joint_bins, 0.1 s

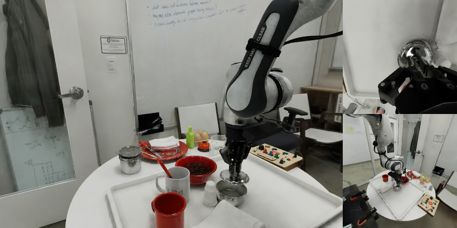R joints -2 42 2 -122 -5 163 2, 549 13 105, 0 0 -100, -5 100 0, 16. Camera 130 468 456, 85 -46 -26, -48 -88 -3

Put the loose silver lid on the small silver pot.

128 128 128 128 128 128 129 1
